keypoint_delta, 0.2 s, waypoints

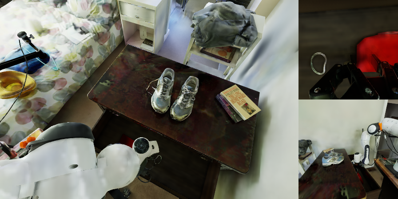R -33 977 100, 0 100 0, -87 0 50, 41. Camera 709, 1 89 46, 100 -1 0

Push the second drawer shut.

R501460494503499497495500501
